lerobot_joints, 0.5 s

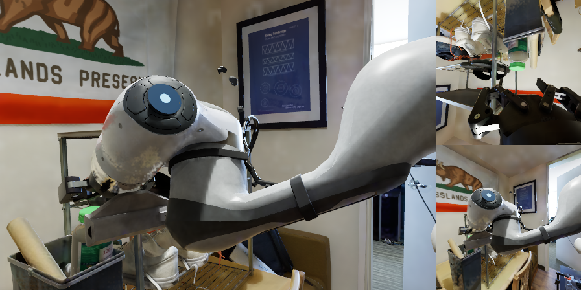R joints -72 -44 97 -101 -18 145 73, 631 397 498, 84 -30 -44, 33 94 -1, 88. Camera 130 694 621, 60 -80 -6, -80 -60 -2
{"j1.pos": -72.5, "j2.pos": -43.9, "j3.pos": 97.5, "j4.pos": -100.6, "j5.pos": -18.1, "j6.pos": 144.7, "j7.pos": 73.2, "grip.pos": 100}

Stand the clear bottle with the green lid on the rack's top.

{"j1.pos": -73.4, "j2.pos": -44.7, "j3.pos": 97.9, "j4.pos": -99.6, "j5.pos": -18.2, "j6.pos": 144.7, "j7.pos": 74.0, "grip.pos": 100}
